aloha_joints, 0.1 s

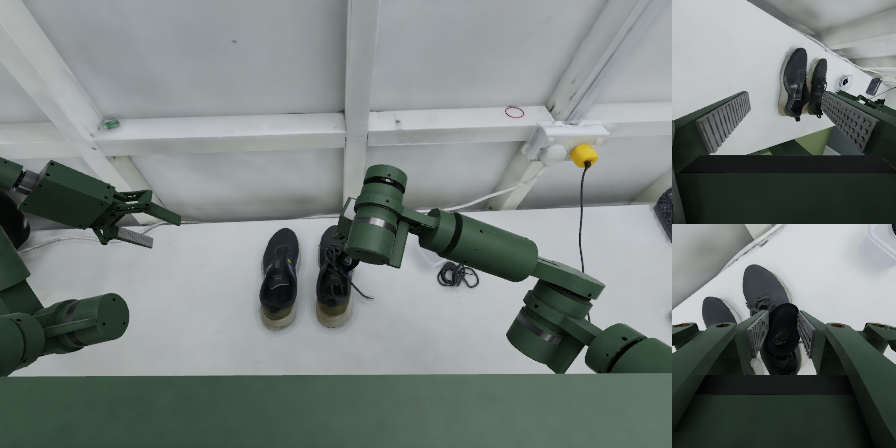R joints 148 -107 21 74 36 -99 -81, 496 -43 147, 27 7 -96, -38 -91 -17, 35. L joints -121 -92 77 -114 -41 135 -35, 480 345 244, 12 -57 -81, 19 -79 58, 84. Torso joints 228. Base. Head 0 55. Camera 115 -1 787, 58 0 -82, 0 -100 0
[-2.113, -1.599, 1.349, -1.995, -0.719, 2.358, -0.615, 0.99, 2.585, -1.863, 0.373, 1.289, 0.622, -1.736, -1.411, 0.42, 0.228, 0.000, 0.000, 0.000, 0.000, 0.960]

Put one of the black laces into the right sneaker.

[-2.113, -1.599, 1.349, -1.995, -0.719, 2.358, -0.615, 1.00, 2.587, -1.877, 0.298, 1.330, 0.651, -1.718, -1.553, 0.36, 0.228, 0.000, 0.000, 0.001, 0.000, 0.959]
